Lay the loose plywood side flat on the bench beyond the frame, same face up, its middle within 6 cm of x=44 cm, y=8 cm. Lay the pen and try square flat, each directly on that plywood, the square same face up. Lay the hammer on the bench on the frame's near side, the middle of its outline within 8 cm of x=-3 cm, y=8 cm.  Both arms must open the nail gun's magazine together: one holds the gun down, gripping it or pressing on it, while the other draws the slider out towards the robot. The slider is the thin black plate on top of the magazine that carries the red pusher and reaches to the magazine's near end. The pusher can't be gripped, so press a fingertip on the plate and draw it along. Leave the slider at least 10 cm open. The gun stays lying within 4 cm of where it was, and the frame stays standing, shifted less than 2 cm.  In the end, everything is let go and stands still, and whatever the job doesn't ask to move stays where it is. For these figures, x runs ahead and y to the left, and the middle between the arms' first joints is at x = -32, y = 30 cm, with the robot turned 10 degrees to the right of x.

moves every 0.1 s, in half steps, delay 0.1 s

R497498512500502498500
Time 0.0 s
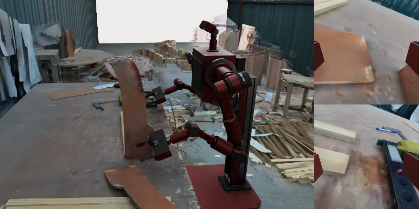C520 R472688783408538489478473594092e608684822 L473683571407536491479470593092e608697594

R487490525498502496500 L500494498
R478484554497506492500 L500494498
R472478577497508488500 L498496498
R464474597498510484500
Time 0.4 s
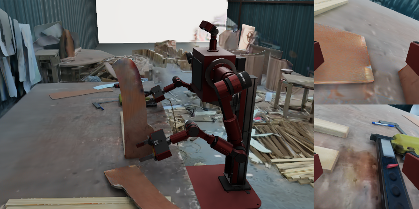C520 R469688794411546492479477595092e601682830 L473683571407536491479470593092e608697594

R458472610496510481500 L500496498
R462472615496510481500
R465472617496512479500
R475478620494512479500
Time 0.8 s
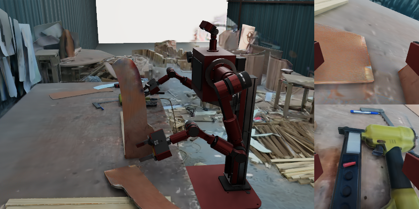C520 R462683818420559497484484597092e587676846 L473683571407536491479470593092e608697594

R481478621494512479500
R491486622494512477492
R497490620496512477492
R507494621496514477491
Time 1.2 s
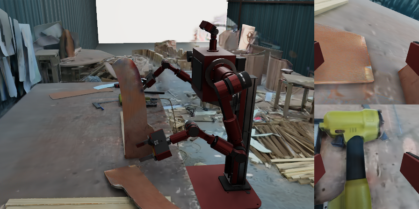C520 R461681845432573501492490599085e578665860 L473683571407536491479470593092e608697594

R513496620494512479492
R517500619494512477491
R519502619494514477492
R519502619494512477491
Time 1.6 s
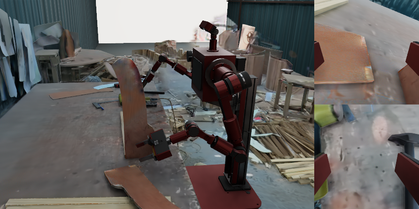C520 R465681872446584504501495600072e574653869 L473683571407536491479470593092e608697594

R519502621492512477492
R517500604494512481492
R513500586496510483494
R508500557497506490500
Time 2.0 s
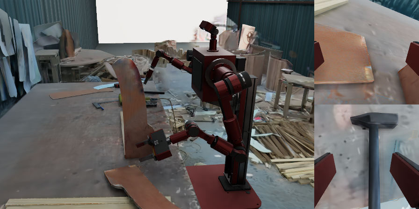C520 R470682895461592504509499600061e570644875 L473683571407536491479470593092e608697594

R501496532498502496500
R499500514
R496500502
R496502498
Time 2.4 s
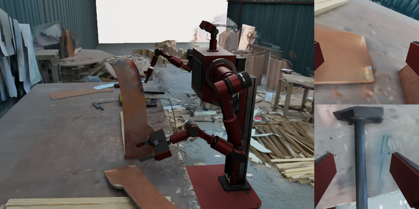C520 R470682899464593504510499599061e567641877 L473683571407536491479470593092e608697594

hold
hold
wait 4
R496508500
R492518499
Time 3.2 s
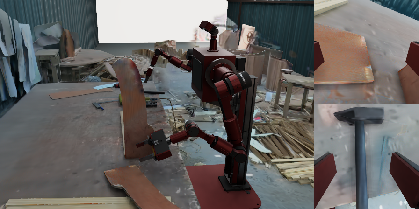C520 R470682899463593504510500600061e566642876 L473683571407536491479470593092e608697594

R484538496
R479556494
R471572493500498500500
R466580494500496500500
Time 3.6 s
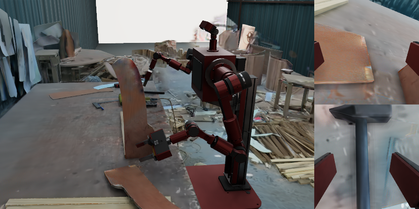C520 R465694898463593504509499600061e564647873 L473683571407536491479470593092e608697594

R472564495
R480546498
R486534499
R490526499
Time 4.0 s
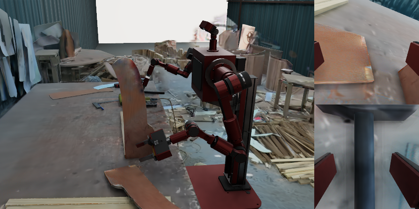C520 R461705898463593503508500600061e560653869 L473683571407536491479470593092e608697594

R492516499
R496508502
R498504500500500500460
R500500500500500500460
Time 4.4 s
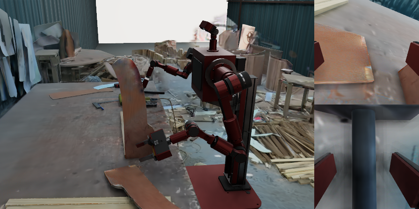C520 R460707898463593503508500600036e558654869 L473683571407536491479470593092e608697594

R500500500500500500464
R500500500500500500475
R500500500500500500475
R500500500500500500475
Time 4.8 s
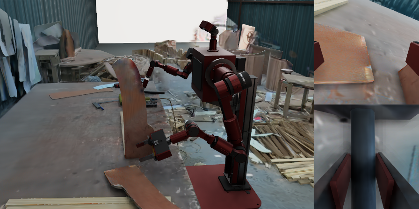C520 R460707898463593503508500600026e558654869 L473683571407536491479470593092e608697594

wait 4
R498486498
R496474496
R491446487
R486418482
R481400472500498502490
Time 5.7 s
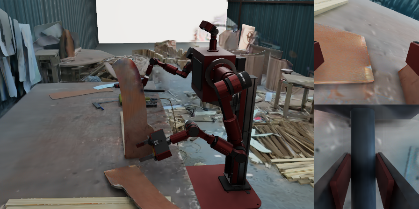C520 R459698895465594503508500600026e555652869 L473683571407536491479470593092e608697594

R480390462500494502490
R477410431502484502490
R474434403502474500490
R476466385500468500490
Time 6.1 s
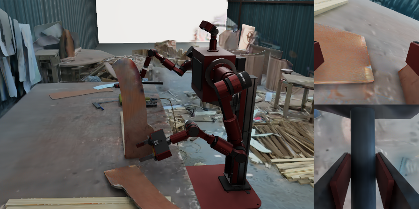C520 R454679881465594499497499600026e547650869 L473683571407536491479470593092e608697594

R479490375498464502490
R481500373500462500490
R480500371500464500490
R482500371500464502490
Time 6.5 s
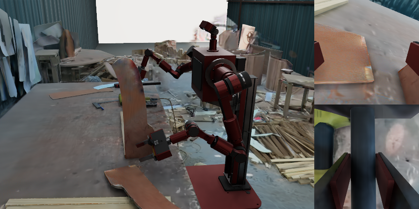C520 R450678853466594489469500595026e538654863 L473683571407536491479470593092e608697594

R484500372500462502490
R492502370500462500490
R496500369500462500490
R504502370498464500490
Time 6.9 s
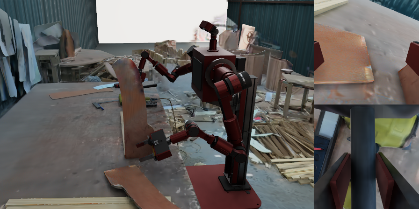C520 R448679826471594480443500582026e528660853 L473683571407536491479470593092e608697594

R510502370498464500490
R518504371500464500490
R524504372500466502490
R532506375500466502490
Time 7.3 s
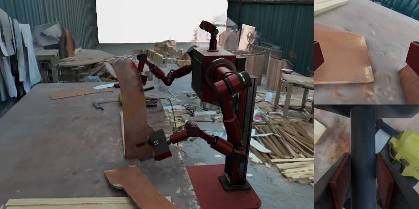C520 R452680798477593472424500565026e520664842 L473683571407536491479470593092e608697594

R539506377500466500490
R545506378500466500490
R551508381500468500490
R555508383498470500490
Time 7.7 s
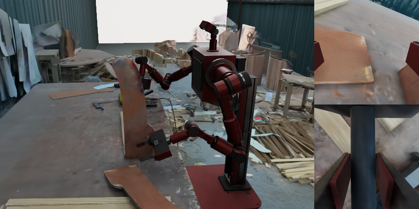C520 R462682772485594468410500543026e514669829 L473683571407536491479470593092e608697594

R559508384498470500490
R559508384500470500490
R559508384500468500490
R560506386500468500490
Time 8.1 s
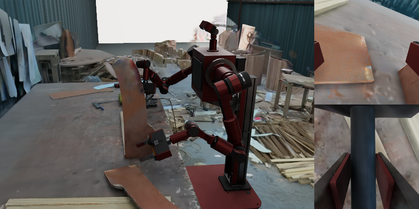C520 R474684747494593465402501521026e510673813 L473683571407536491479470593092e608697594

R560506386500470500490
R559508386498470500490
R559508384498470500490
R558522388500476502490
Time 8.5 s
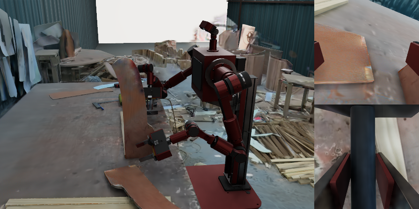C520 R487685722502593464400502498026e508676795 L473683571407536491479470593092e608697594

R560536392500480502490
R552548411500490500490
R542554428
R527540455
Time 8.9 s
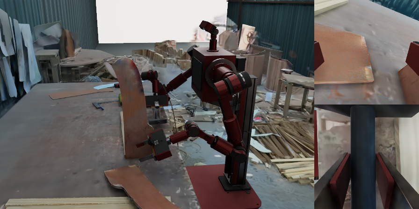C520 R498696702504593464401501490026e512680783 L473683571407536491479470593092e608697594

R517522474
R507510487
R500502496
hold
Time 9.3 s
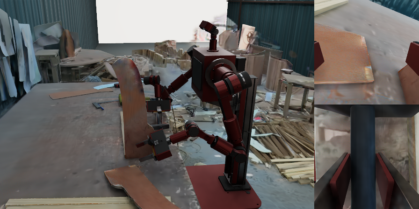C520 R500699699504593464401501490026e515682781 L473683571407536491479470593092e608697594

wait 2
R500506500
R500514500
R500530500
R500544500
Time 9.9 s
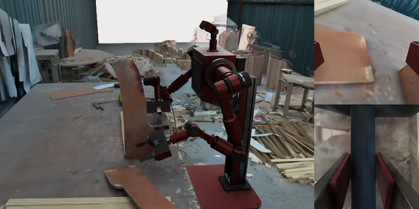C520 R500702699504593464401500490026e516683782 L473683571407536491479470593092e608697594

R502536502
R502526502
R500516502
R500508500
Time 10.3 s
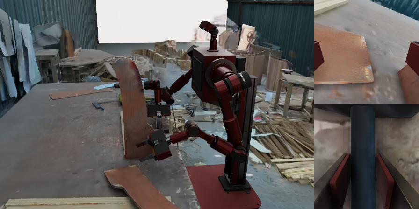C520 R500707699504593464400500490026e519685784 L473683571407536491479470593092e608697594

R500504500500498500530
R500502500500498500530
R500500500500500500517
hold
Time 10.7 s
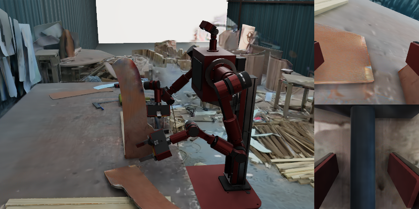C520 R500707699504593463401500489056e519685784 L473683571407536491479470593092e608697594

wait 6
R497486506 L503496494506498501500
R499472510 L505492488510494503500
R498442522 L511486473521488506500
R494416536 L516480460533482508500
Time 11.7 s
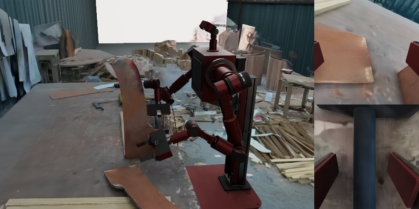C520 R500701701505593464401501489056e516683784 L475682568407535489475460588092e608697595

R476410556498514502500 L519474450539478508500
R460414572496526504500 L522472444543476511500
R438440588495540506500 L526478444543476511500
R423464596493552505500 L530486445543476511500e503498506
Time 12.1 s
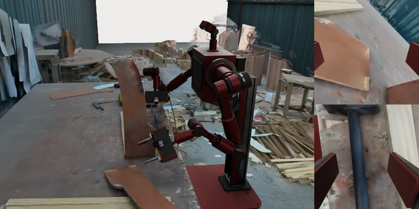C520 R491683716495592461400498508056e511679789 L480676556407532483465433565092e607697598

R419474600493556505500 L534496447543476511500e511496507
R419476600495556506500 L536504448543478511500
R419476600495556506500 L540512448543476511500
R419474600493558507500 L544518448543476511500
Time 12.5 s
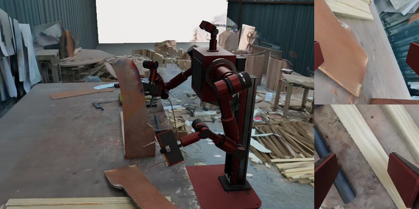C520 R473677737474589463413496550056e511677801 L487676545408531477463413531092e609696600

R421474600493556507500 L541520456539478510500
R421476600493556505500 L536518462533482508500
R419476602493558505500 L523514474524488505500
R421474602493556505500 L514508483514492503500
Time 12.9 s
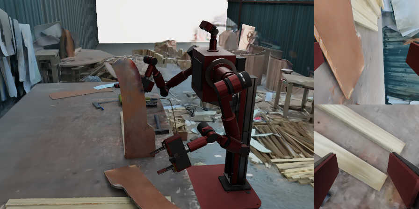C520 R456672759456586475443496582056e511675811 L495679537409532472466406503092e612695603

R421474600495556506495 L507504493506496503500
R421476600495556506495
R430476589495550506500
R439480578495544506500
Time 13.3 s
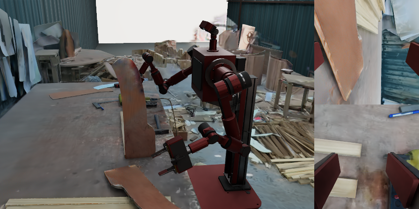C520 R439667780446584492482498598052e509672815 L496679535409532472467406500092e613695604

R458486552496530504500
R477492530498516502500
R491496513500506502500
hold
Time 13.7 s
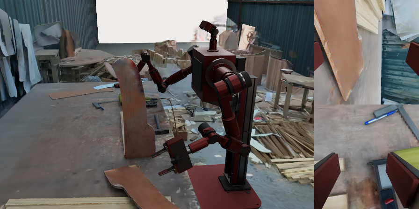C520 R433665788444583499497499600052e507670816 L496680535409532472467406500092e613695604

hold
hold
L500508500
L498518500
L498540500
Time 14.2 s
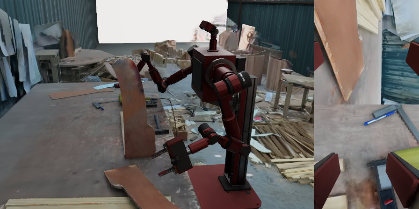C520 R433665788443582499497499600052e507670816 L495681535410531471467406500092e614694604

L498558500
L486562497
L473560491
L457536487
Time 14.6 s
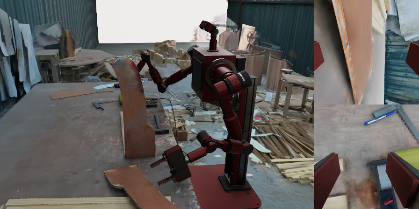C520 R433665788443582499497499600052e507670816 L493695534410532471467406500092e615694605

L447514484
L451504485
L459500488
L473498491
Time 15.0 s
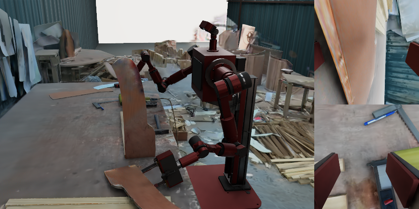C520 R433665788443582499497499600052e507670816 L483697531410532471467406500091e608696602

L485498494
L492500497500502500460
L498500500500502500460
L500498500500500500460
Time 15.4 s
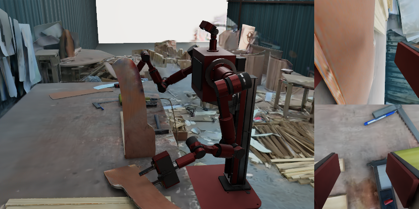C520 R433665788443582499497499600052e507670816 L481698530410533472466406500055e605696601

L500498500500500500460
L500500500500500500466
L500500500500500500479
L500500500498500500485
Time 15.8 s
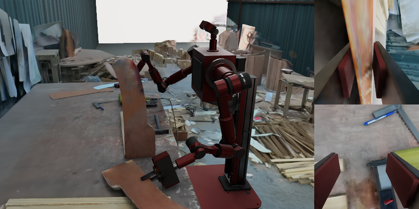C520 R433665788443582499497499600052e507670816 L480697530409532472467406499016e605696600

L500500500498500500486
L500500500498500500486
L500498500
L500496500
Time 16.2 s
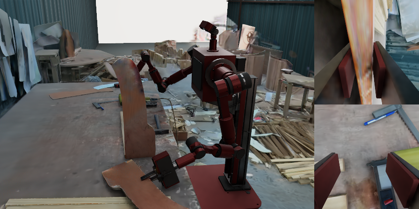C520 R433665788443582499497499600052e507670816 L480697530409532472467405499015e605696600

L500494500
L500492500
L500490500
L500490500
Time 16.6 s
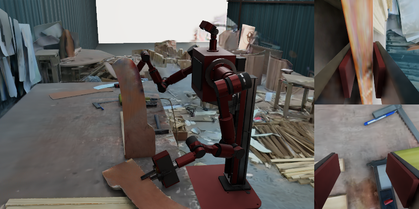C520 R433665788443582499497499600052e507670816 L480696530410532472467406500015e604696600

L500492500
L500494500
hold
hold
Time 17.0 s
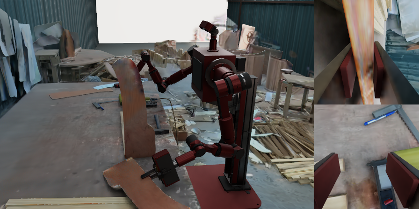C520 R433665788443582499497499600052e507670816 L480694531409532472467406500014e603697600

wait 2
L500488500
L500476500
L498450500
L498426500
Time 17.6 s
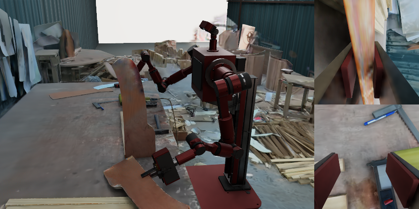C520 R433665788443582499497499600052e507670816 L481690531410534472465406499012e600697598

L498402500502502504490
L498388498503504506490
L492372497500510514490
L490366497502516520490
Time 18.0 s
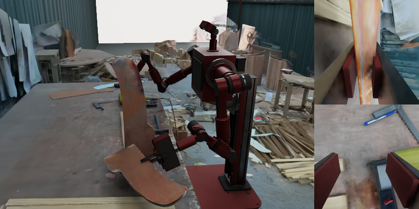C520 R433665788443582499497499600052e507670816 L480667531407529477470405500012e593697586

L492362495502520522490
L490360495501522524490
L490360497503522526490
L492360497503522526490
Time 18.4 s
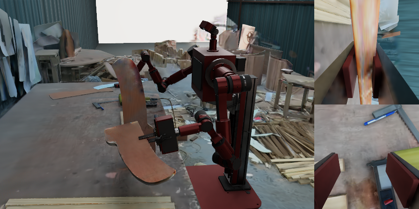C520 R433665788443582499497499600052e507670816 L478637530401512493487401501012e589692561

L492360495503520526490
L492360497503520526490
L492358497503522526490
L492360497503522525490
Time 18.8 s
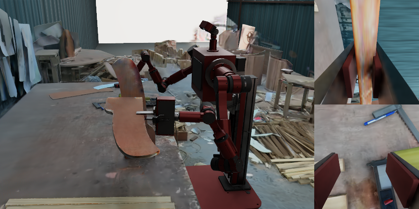C520 R433665788443582499497499600052e507670816 L476608529401493509507400499012e583681540

L494360497503522525490
L494358497503522526490
L494358499505522527490e437438447
L496358498505522525490
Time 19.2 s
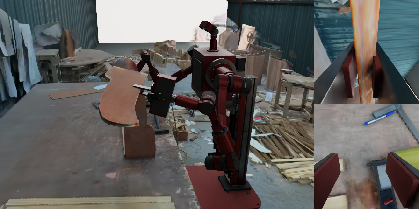C520 R433665788443582499497499600052e507670816 L474578528406475524525403494012e573667525

L496358498503522525490
L496358498503522526490
L498374498506520523490
L500388498506518521490
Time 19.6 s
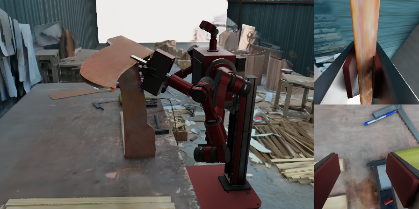C520 R433665788443582499497499600052e507670816 L472549528417458538540409487012e560653517

L500424498502512514490
L500452500503508508490
L500478500
L502494500
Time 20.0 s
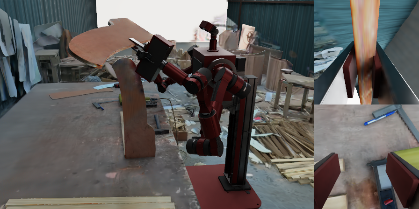C520 R433665788443582499497499600052e507670816 L472538527423451542546413484012e554646515

hold
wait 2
L500496514
L499494530
L495492562502502500490
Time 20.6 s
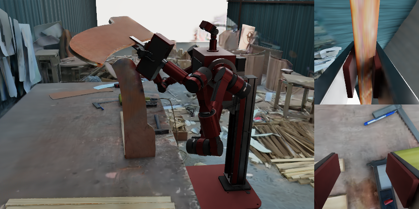C520 R433665788443582499497499600052e507670816 L472537530424451542546413483012e553646515

L492490590504504500490
L492490614504506500490
L491488626504506500490
L490486630502506502490
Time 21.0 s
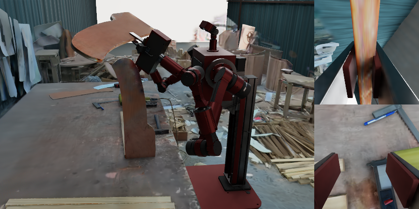C520 R433665788443582499497499600052e507670816 L470535554425450543545413478012e547646519

L490486630502506502490
L492486630504506500490
L494484630506506503490
L494484630506506503490
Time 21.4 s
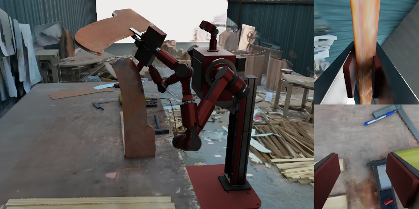C520 R433665788443582499497499600052e507670816 L467533583427449545544414474012e528647537

L494486632506506501490
L494488634506508501490
L494490632506508503490
L494492632506508501490
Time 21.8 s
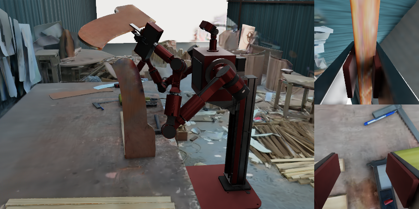C520 R433665788443582499497499600052e507670816 L465531611429447546543415469012e510648568

L494494632506508501490
L496494632506508501490
L494496632506508499490
L490504632506508499490
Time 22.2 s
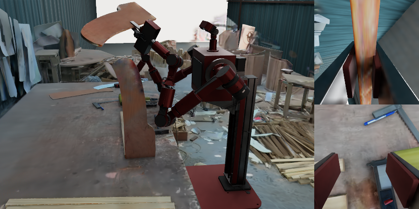C520 R433665788443582499497499600052e507670816 L463530641431445548541417464012e507649601

L490510630504508498490
L483528625503506494490
L475542618503502492490
L465566605501500488490
